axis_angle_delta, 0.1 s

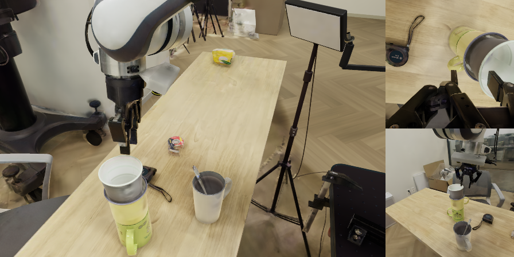R 647 -40 258, -2 18 -98, -21 96 18, 40. Camera 346 368 663, 27 -76 -59, -94 -34 0

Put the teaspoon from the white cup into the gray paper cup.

position: -5.7 -4.2 0.6; rotation: -0.25 0.08 -0.97 13.9; gripper: 4.5
